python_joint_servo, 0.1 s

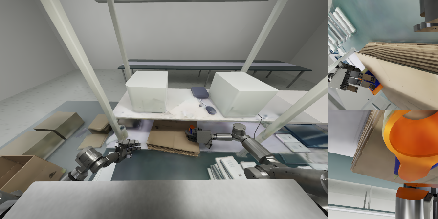R joints -69 82 -97 56 84 -72 15, 531 -299 157, 76 -17 -62, -37 -91 -20, 119, tips -60 -31 151, -99 -165 147, -77 -188 143, -6 -90 64. L joints -89 -63 -62 118 -1 -72 54, 397 198 198, 24 -97 6, 21 -1 -98, 128, tips -62 47 147, -94 191 126, -73 218 120, -11 105 32. Torso joints 45. Base. Camera 56 1 860, 76 -1 -65, -1 -100 0
right.servo_j([-1.207, 1.437, -1.687, 0.981, 1.475, -1.260, 0.253])
right.gripper.move(0.119)
right.move_thumb(-0.060, -0.031, 0.151)
right.move_index(-0.099, -0.165, 0.147)
right.move_middle(-0.077, -0.188, 0.143)
right.move_ring(-0.006, -0.090, 0.064)
left.servo_j([-1.553, -1.107, -1.082, 2.060, -0.023, -1.252, 0.941])
left.gripper.move(0.128)
left.move_thumb(-0.062, 0.047, 0.147)
left.move_index(-0.094, 0.191, 0.126)
left.move_middle(-0.073, 0.218, 0.120)
left.move_ring(-0.011, 0.105, 0.032)
torso.move(0.045)
base.move(0.000, 0.000, 0.000)

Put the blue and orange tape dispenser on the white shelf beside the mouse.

right.servo_j([-1.195, 1.438, -1.686, 0.959, 1.478, -1.261, 0.243])
right.gripper.move(0.118)
right.move_thumb(-0.060, -0.030, 0.151)
right.move_index(-0.099, -0.164, 0.147)
right.move_middle(-0.076, -0.187, 0.143)
